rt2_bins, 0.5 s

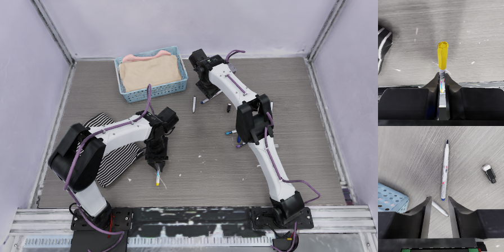R 504 -73 55, 40 -21 -89, -76 -63 -18, 35. L 179 116 44, -5 -3 -100, -3 -100 3, 9. Camera -159 -9 949, 49 1 -87, 0 -100 -2

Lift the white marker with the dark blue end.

0 130 126 128 127 127 127 149 128 128 128 128 128 128 255
